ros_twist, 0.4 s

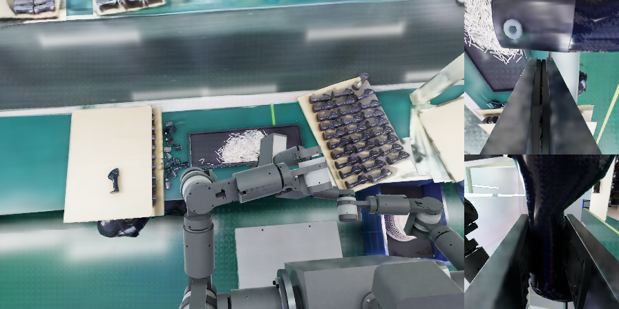R 323 186 191, 14 97 19, 2 19 -98, 17. L 378 202 205, 11 34 -93, -98 17 -6, 0. Camera 168 293 1139, 27 -2 -96, -8 -100 0

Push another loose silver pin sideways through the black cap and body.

right_twist: {linear: {x: 0.000, y: 0.000, z: 0.000}, angular: {x: 0.00, y: 0.00, z: 0.00}}
right_gripper: {position: 0.000}
left_twist: {linear: {x: -0.003, y: -0.006, z: 0.000}, angular: {x: 0.00, y: 0.00, z: 0.00}}
left_gripper: {position: 0.000}
